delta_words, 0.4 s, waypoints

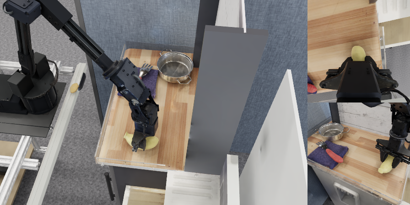R -28 680 430, 2 100 0, -32 0 -95, 27. Camera 711, 0 78 62, 100 0 0

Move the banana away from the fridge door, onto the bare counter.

R up 21 close 27
